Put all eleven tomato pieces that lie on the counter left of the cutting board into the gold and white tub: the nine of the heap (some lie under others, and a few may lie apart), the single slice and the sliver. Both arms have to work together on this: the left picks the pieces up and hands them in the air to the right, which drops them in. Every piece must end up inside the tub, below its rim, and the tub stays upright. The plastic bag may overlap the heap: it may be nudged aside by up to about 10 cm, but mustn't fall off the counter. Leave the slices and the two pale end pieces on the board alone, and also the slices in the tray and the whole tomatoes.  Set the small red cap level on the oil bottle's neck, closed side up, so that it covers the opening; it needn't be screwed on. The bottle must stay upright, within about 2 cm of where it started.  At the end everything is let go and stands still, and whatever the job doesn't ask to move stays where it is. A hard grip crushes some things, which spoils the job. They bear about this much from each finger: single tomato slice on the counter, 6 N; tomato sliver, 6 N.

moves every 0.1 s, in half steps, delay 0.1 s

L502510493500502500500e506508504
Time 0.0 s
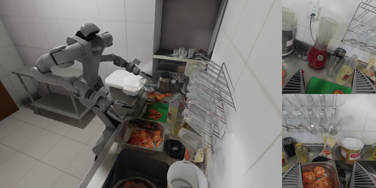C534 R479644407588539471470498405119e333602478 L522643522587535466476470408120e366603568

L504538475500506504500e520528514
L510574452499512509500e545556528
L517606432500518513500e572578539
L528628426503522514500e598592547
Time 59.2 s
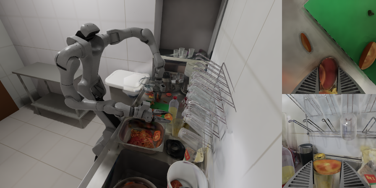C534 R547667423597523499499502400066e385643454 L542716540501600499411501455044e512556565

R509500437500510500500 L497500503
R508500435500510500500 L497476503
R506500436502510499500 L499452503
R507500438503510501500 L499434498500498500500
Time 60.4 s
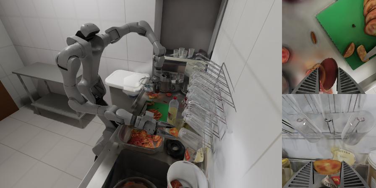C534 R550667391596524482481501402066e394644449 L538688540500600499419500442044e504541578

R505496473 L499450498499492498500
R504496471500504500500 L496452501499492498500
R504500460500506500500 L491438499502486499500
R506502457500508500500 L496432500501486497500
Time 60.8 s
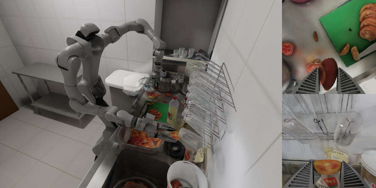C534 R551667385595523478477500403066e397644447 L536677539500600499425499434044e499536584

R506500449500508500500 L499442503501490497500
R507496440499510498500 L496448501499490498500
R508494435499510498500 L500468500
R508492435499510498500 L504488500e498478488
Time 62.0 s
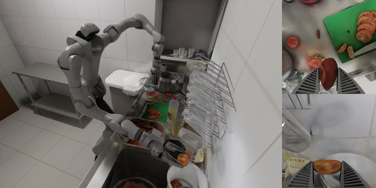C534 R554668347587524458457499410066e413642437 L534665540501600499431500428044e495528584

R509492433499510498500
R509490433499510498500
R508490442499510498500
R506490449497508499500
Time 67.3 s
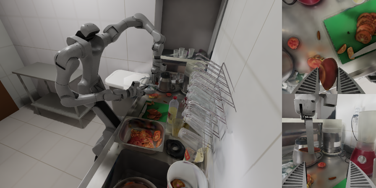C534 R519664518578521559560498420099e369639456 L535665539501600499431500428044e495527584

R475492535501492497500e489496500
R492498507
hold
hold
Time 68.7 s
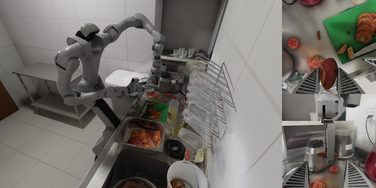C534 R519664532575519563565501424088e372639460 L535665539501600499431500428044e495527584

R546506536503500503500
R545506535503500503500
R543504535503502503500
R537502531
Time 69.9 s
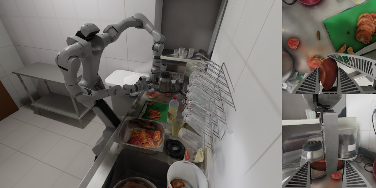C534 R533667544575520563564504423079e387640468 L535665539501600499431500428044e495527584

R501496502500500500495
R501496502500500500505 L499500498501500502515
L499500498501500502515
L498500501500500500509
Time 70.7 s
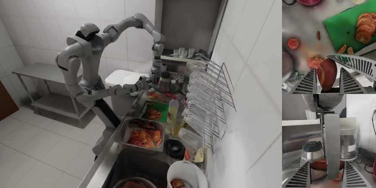C534 R534666544575520563564504423079e388640468 L535665539501600499430500428058e495526583

L500476500
L500452500
R503502473500504500500 L505458507500500500533
R505502445500508500500 L509476514502500499533
R505504432501510502500 L507484514500500500517
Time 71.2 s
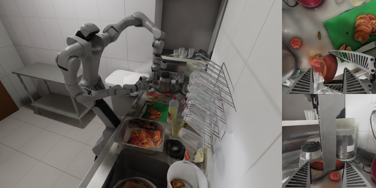C534 R534666541576519562562504422079e387640467 L535659540501600499430500428081e493524584

R502504435501510502500 L506486517
R502506435501510502500 L510490520500496500500
R502506435501510502500 L510492520500492500500e493490503
R502506435501512502500 L506512521500480500500e497498503
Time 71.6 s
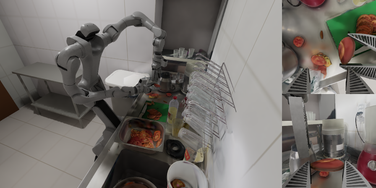C534 R536666527580520556556504418079e383640465 L536656543500600500432500427090e492524586

R502504435501512502500 L510524515499468498500
R503506435501510502500 L513536517501464497500
R503506433498510501500 L514540514499464496500
R503504435498512501500 L510544515499464498500e501548532
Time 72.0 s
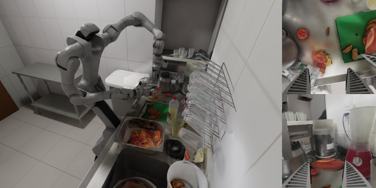C534 R537666514585520549550504413079e381640463 L536662547500600500449500414090e492525586

R503504435501512502500 L507546514499462498500e501556536
R503504435501510502500 L498554518498460501500
R503506433501510502500 L499552515498462501500
R502504435501512502500 L503548514500464500500
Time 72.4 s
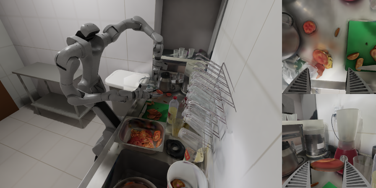C534 R539666500588521542543503410079e379640462 L538671550501600500473500404090e492533591

R502504435501512502500 L503550518500462500500
R503504435500510500500 L503552518500462500500e500540517
R503506435500510500500 L503552518500462500500e501540515
R503500435500512500500 L499554520501462502500
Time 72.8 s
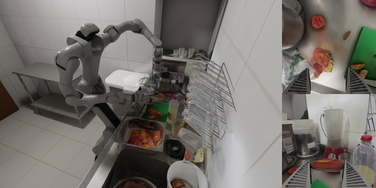C534 R540667487591521535536503407079e377640461 L539681553501600500499500400090e493539593

R505498434500512500500 L499554522501462502500
R505500434500510500500 L501552521502462499500
R503504433501510502500 L503552520502462499500
R503504439501510502500 L500548517500466500500
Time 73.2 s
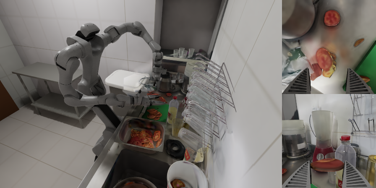C534 R542666473594521528528503404079e377641460 L539691556501600500526500403090e494545594

R501502451500508500500 L500544517500470500500e502530506
R502502459500508500500 L502534512500476500500
R502500476 L494524513501486502500
R501498480 L499516509500490500500
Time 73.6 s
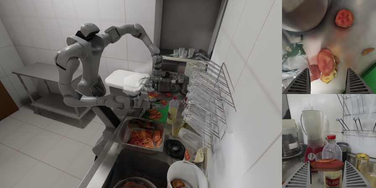C534 R543667464595522523523502403079e378641459 L539698559500600500543500410090e495549594

R500500477502504499500 L506512504499490498500
R501500478 L504512505500490500500
R502498482500504500500 L503510503500492500500
R501500485 L503510503499494498500e498510505
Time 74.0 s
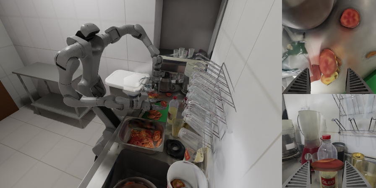C534 R543667460595522521521503402079e378641459 L539700560500600500548501412090e495551594

R501500485 L505508502499494498500e496510506
R501502485500502500500 L502510506500494500500
R501500487 L500508506
R501500487500504500500 L502506506502494499500
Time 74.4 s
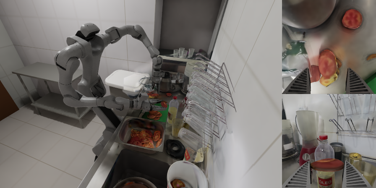C534 R543667458596522520520502402079e378641458 L539702560500600500551500414090e495552594

R501502491 L503504503
R499502496
hold
hold
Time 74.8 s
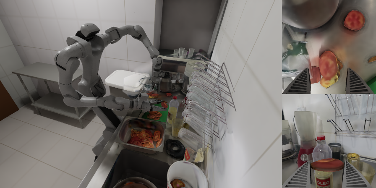C534 R543666457596522518518502402079e378641458 L539703561500600501553500415090e495552594

hold
hold
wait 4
R503500473500504500500 L504518499494504496477
R505500449500508500500 L506538500488508492477
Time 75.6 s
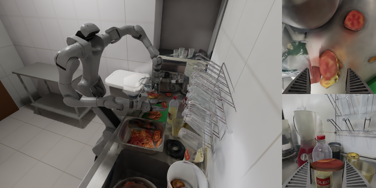C534 R543667456596522518518502402079e378641459 L540703560501600500553499415083e495553594

R507500438500510500500 L501546508490506495491
R509498439502510499500 L497544510495504498500
R507500444502508499500 L498534507
R506502453501508502500 L498524507e507518495
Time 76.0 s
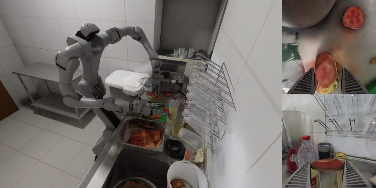C534 R544667444597522511511502401079e379642458 L540711560505600493550492414066e496556594

R506500464500506500500 L503518507e503516497
R505498479 L494516513
R504496482502502499500 L499510509
R505496479 L506506504
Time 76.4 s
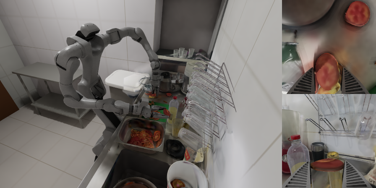C534 R545667437597523507507501400079e381642457 L539714560504600493550492414066e497559593

R504498482502502499500 L506504504
R503500486500504500500 L507504506
R504500488 L507502506
R502500489 L504502505
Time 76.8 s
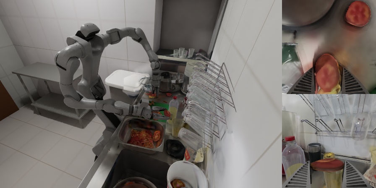C534 R546667434597522505505502400079e382642456 L540715560504600493550492413066e497559593

R501502487 L505502502
R502502489503502501500 L505504502
R503500490 L506502504
R502498495 L504502505
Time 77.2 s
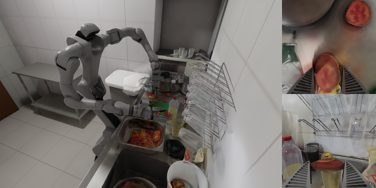C534 R546667431597523504504502400079e382642456 L540715560504600494549492413066e498559592

R501498497 L503500503
L503500503
L505500502
L503500503
L503500503
hold
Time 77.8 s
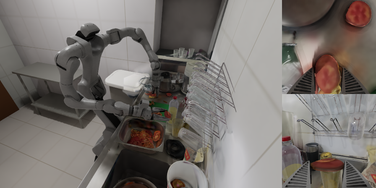C534 R546667431597523504504502400079e382642456 L540716560505600494549492413066e498559592

hold
hold
R504500475498504501500 L500500500500500500486
R505500449498508501500 L500500500500500500486
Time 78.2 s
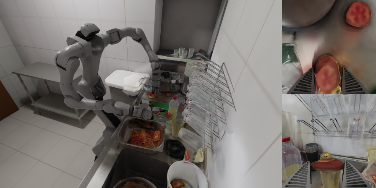C534 R546667430597523504503502400079e383642456 L540716560505600494549492413062e498559592

R507502438500510500500 L500500500500500500494
R507502440500510500500
R507500440500510500500
R507498438500510500500
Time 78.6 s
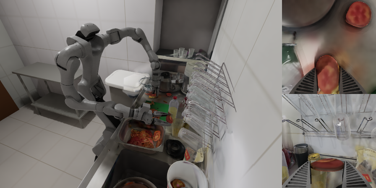C534 R547667418597523497497502400078e386643454 L540716560505600494549492413054e497559593

R507500438498512501500 L500474500
R507500438498512501500 L500448500
R507502438500510500500 L498434490498510501500
R507502438500510500500 L499432481498520501500
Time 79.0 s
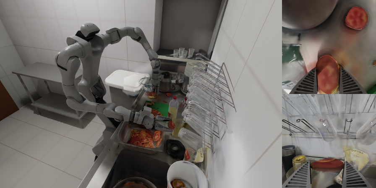C534 R549667405597523489489501401078e389644452 L540710561505600494549493413054e494557596

R507500440500510500500 L497440475500530500500
R509498437500510500500 L497448474502538499500
R509500437498510501500 L493454475502540499500
R507500438498512501500 L491458476503540501500
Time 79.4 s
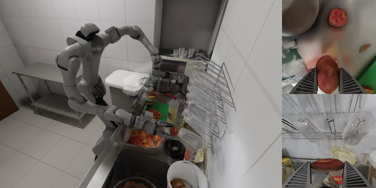C534 R550667392596523483482501402078e394644449 L540698558504600494528493404054e491553598

R507500438500512500500 L491462476503540501500
R507500438500510500500 L494462477502542499500
R507498438500510500500 L493460475500542500500
R507498438498510501500 L493460475501540502500e513464478
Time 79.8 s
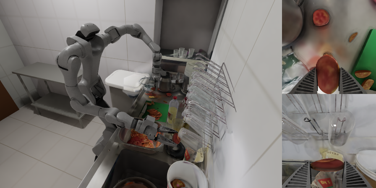C534 R551667379594523475474501403078e399644447 L539691554503600495500495400054e492548597

R509500437498510501500 L493462475503540501500e514464475
R508498435500510500500 L499460479504542499500
R508496435500510500500 L494462477502542499500
R507496438498512501500 L492462478503540501500
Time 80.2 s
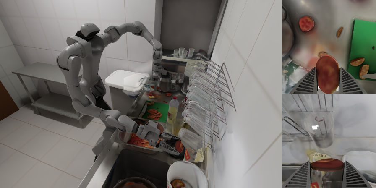C534 R553668366592523468467500405078e405644443 L538684549502600496472497404054e494542593

R507496438498512501500 L492462478503540501500
R508496435497510499500 L490462478503542501500
R507496433497510499500 L488462479503542501500
R508494435497510499500 L489462481503540501500
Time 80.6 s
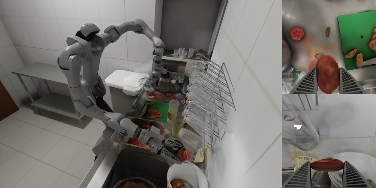C534 R554668353589524461460500408078e411643439 L537676545501600497446498416054e496537589

R508492435498510501500 L488462479503540501500
R508492435498512501500 L488462479503540501500
R507494433497512499500 L489464481503538501500
R508496435497510499500 L489466483504536500500e498460477
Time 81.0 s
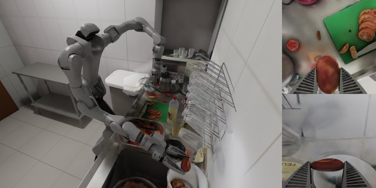C534 R555668340586524455453500412078e417641435 L536669541501600498425499434054e496533587

R506492442497508499500 L490480491503520501500e498462477
R505490449498508501500 L502488493499508498500
R503492469498506501538 L505494496
R502494489498502501538 L499498496e500492494
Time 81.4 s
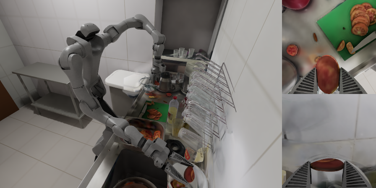C534 R556668330583523450448500414086e422639431 L535665540500600500417500444054e496528584

R499500498498500501522 Le502492493
L500496496
L497500497
L496500500
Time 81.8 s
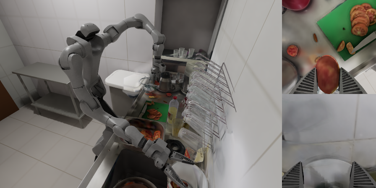C534 R557668329583523449448500415115e423638431 L535665539501600499417500444054e495527583

hold
R474496516
R450494531
R440504535
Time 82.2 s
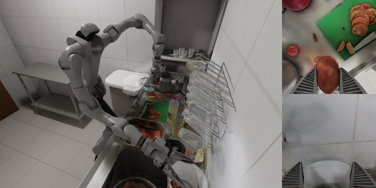C534 R554665331583522449448498415115e420639432 L535665540501600499417500444054e495527583

R460510524 Le502484482
R469510520 Le501482480
R469504520 L509494495
R469506520
